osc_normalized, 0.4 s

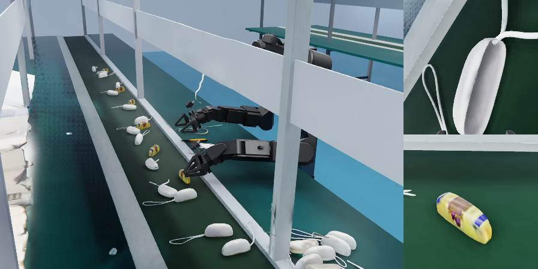R 447 -230 115, 94 1 -35, 1 -100 0, 99. L 557 203 76, 89 -6 -46, -41 -55 -72, 30. Camera 1038 1681 808, -33 -88 -34, -94 35 0

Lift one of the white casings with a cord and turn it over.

[0.000, 0.000, 0.000, 0.000, 0.000, 0.000, -0.97, 0.092, -0.023, -0.024, 0.189, 0.004, -0.108, 0.41]
